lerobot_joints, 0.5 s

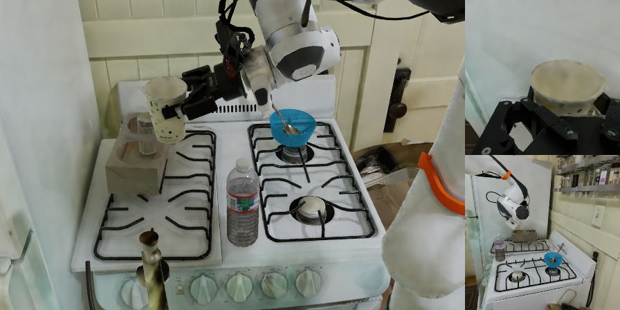R joints 30 -3 -16 -140 93 119 44, 480 315 282, 15 94 -30, 99 -14 2, 81. Camera -389 393 759, 80 -20 -57, -24 -97 0
{"j1.pos": 29.8, "j2.pos": -2.7, "j3.pos": -16.4, "j4.pos": -139.5, "j5.pos": 92.7, "j6.pos": 118.6, "j7.pos": 44.2, "grip.pos": 93}

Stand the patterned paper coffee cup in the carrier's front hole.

{"j1.pos": 33.3, "j2.pos": 9.7, "j3.pos": -11.9, "j4.pos": -128.2, "j5.pos": 100.6, "j6.pos": 121.1, "j7.pos": 44.5, "grip.pos": 93}
